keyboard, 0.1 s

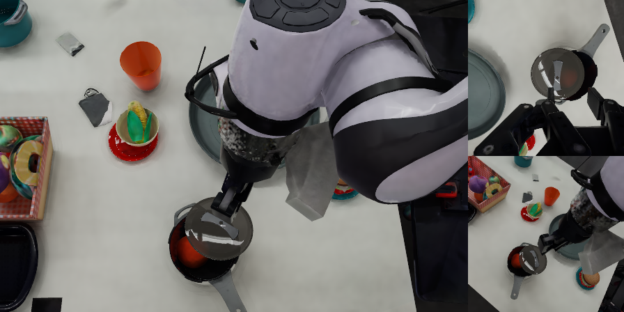R 4 617 176, -13 98 -17, -44 -21 -87, 45. Camera 831, 0 93 36, 100 0 0

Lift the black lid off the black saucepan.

> a3 f13 j1
